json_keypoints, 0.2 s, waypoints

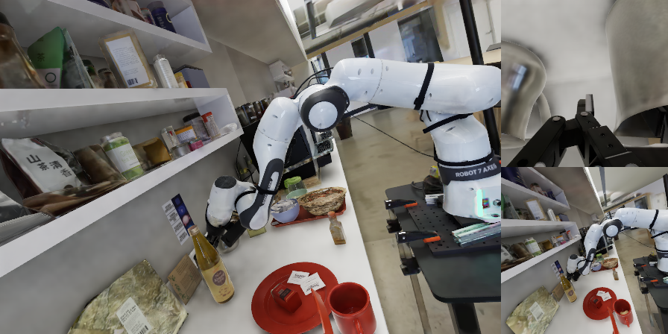R 866 69 107, 63 -14 -76, 21 98 -1, 50. Camera 250 782 531, 40 -89 -19, -87 -31 -37
{"arm": {"points": [790.7, 85.9, 198.6, 858.9, 35.0, 107.0, 873.4, 103.4, 106.6]}}

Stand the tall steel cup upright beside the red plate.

{"arm": {"points": [788.8, 85.5, 199.6, 860.9, 54.9, 107.4, 867.0, 84.0, 107.4]}}
